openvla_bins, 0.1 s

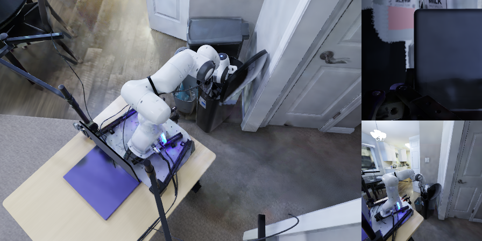R 330 -249 1901, 22 42 88, -65 -61 46, 76. Camera 1360, 0 -45 -90

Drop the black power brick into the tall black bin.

128 128 129 128 129 128 105
